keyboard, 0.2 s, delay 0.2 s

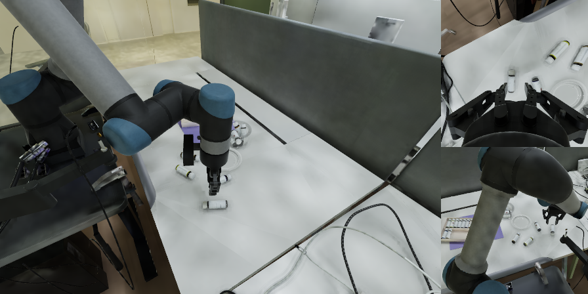R -25 489 385, -7 100 -1, -11 0 99, 42. Camera 583, 0 66 75, 100 0 0

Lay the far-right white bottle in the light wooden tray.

> r1
